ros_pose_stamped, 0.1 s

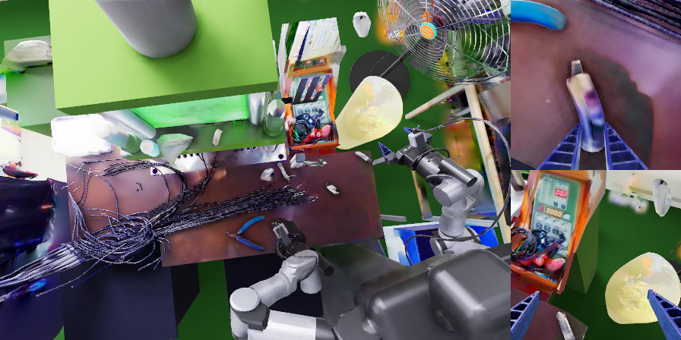R 435 -229 204, 79 10 -60, 13 -99 0, 103. L 245 253 16, 40 8 -91, 18 -98 0, 23. Camera 407 302 1316, 10 -4 -99, -39 -92 0
right_pose: {position: {x: 0.4345, y: -0.2293, z: 0.2040}, orientation: {x: -0.893, y: -0.060, z: -0.445, w: 0.028}}
right_gripper: {position: 0.1034}
left_pose: {position: {x: 0.2451, y: 0.2526, z: 0.0164}, orientation: {x: -0.974, y: -0.089, z: -0.205, w: 0.020}}
left_gripper: {position: 0.0234}

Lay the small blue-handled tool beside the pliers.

left_pose: {position: {x: 0.2454, y: 0.2521, z: 0.0161}, orientation: {x: -0.974, y: -0.088, z: -0.205, w: 0.020}}
left_gripper: {position: 0.0438}
